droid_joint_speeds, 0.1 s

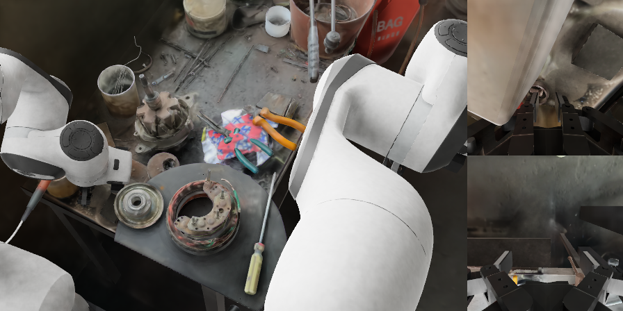R joints -16 -17 14 -134 5 117 41, 455 -232 306, -1 0 -100, -100 0 1, 85. L joints 6 1 20 -166 95 167 -48, 287 341 33, 11 30 -95, -89 -39 -22, 22. Camera -29 -182 1102, 43 22 -88, 45 -89 0

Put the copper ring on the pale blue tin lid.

[0.00, 0.00, 0.00, 0.00, 0.00, 0.00, 0.00, 0.00, 0.00, 0.04, 0.00, 0.02, 0.04, 0.01, -0.04, 0.74]
